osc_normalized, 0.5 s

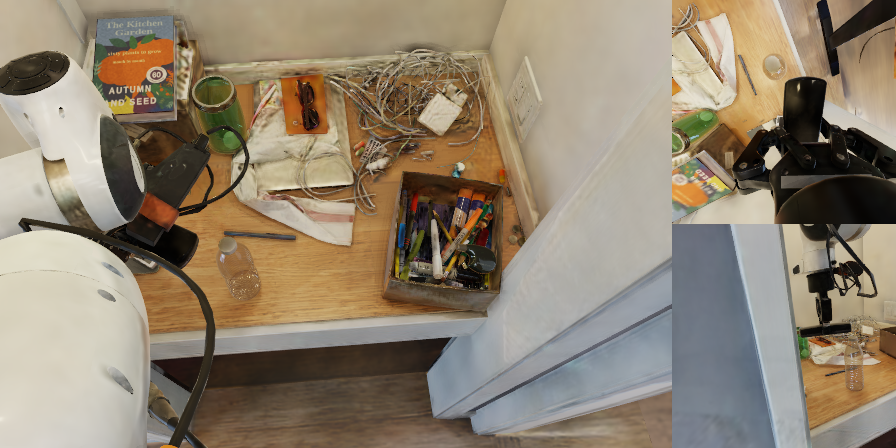R 567 180 252, -2 1 -100, -94 35 2, 63. Camera 235 -110 943, 46 1 -89, 1 -100 0

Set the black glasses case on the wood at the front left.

[-0.036, 0.212, -0.208, 0.003, 0.008, 0.241, 0.48]
